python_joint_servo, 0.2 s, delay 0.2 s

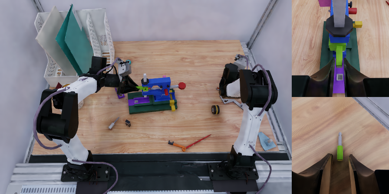R joints -4 124 55 48 29 11, 502 -420 19, 77 -55 -31, -58 -81 0, 26. L joints -10 95 58 -8 68 43, 339 94 146, 9 -96 -27, -99 -10 1, 10. Camera -200 51 920, 53 0 -85, -1 -100 -1
right.servo_j([-0.076, 2.159, 0.957, 0.837, 0.514, 0.194])
right.gripper.move(0.026)
left.servo_j([-0.178, 1.659, 1.009, -0.139, 1.185, 0.753])
left.gripper.move(0.010)

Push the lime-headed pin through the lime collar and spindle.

right.gripper.move(0.000)
left.gripper.move(0.000)
